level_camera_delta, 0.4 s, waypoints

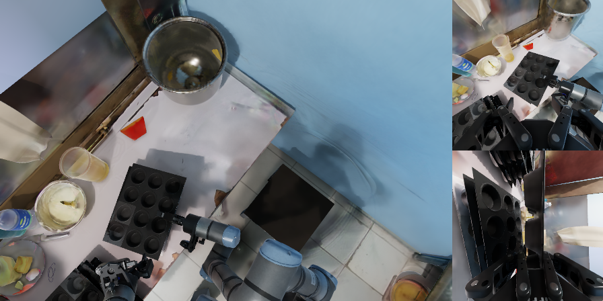R -259 1292 30, -93 25 28, -23 -97 11, 29. L -302 1057 -115, -11 88 46, 97 0 24, 88. Camera 1478, 0 98 22, 100 0 0

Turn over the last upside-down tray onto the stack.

R491507493504498498471
